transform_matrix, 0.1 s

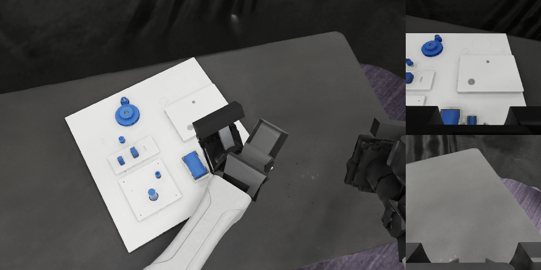R 286 -377 130, 69 -33 -65, -43 -90 1, 37. L 425 -113 77, 78 17 -60, 23 -97 2, 27. Camera 159 -2 780, 40 -13 -91, -29 -96 1
right matrix: 0.585 -0.428 0.689 0.286 -0.272 -0.904 -0.330 -0.377 0.764 0.006 -0.645 0.130; gripper: 0.037
left matrix: 0.580 0.228 0.782 0.425 0.150 -0.974 0.172 -0.113 0.801 0.018 -0.599 0.077; gripper: 0.027

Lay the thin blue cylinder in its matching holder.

right matrix: 0.585 -0.427 0.689 0.286 -0.271 -0.904 -0.330 -0.377 0.764 0.006 -0.645 0.130; gripper: 0.038
left matrix: 0.598 0.171 0.783 0.422 0.110 -0.985 0.131 -0.099 0.794 0.007 -0.608 0.113; gripper: 0.032
